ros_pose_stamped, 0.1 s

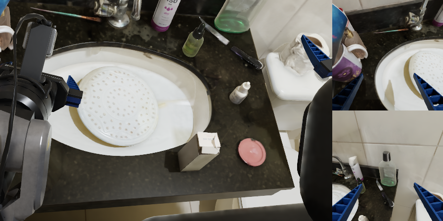R 439 -318 219, 93 26 -27, 26 -96 -2, 101. L 430 205 76, 77 -17 -62, -23 -97 -3, 101. Camera 27 209 721, 43 -31 -85, -14 -95 27
right_pose: {position: {x: 0.4389, y: -0.3178, z: 0.2194}, orientation: {x: -0.789, y: -0.101, z: -0.599, w: 0.088}}
right_gripper: {position: 0.1010}
left_pose: {position: {x: 0.4296, y: 0.2054, z: 0.0757}, orientation: {x: 0.892, y: -0.110, z: 0.436, w: 0.039}}
left_gripper: {position: 0.1010}

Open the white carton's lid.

left_pose: {position: {x: 0.4106, y: 0.1670, z: 0.0558}, orientation: {x: 0.883, y: -0.193, z: 0.422, w: 0.077}}
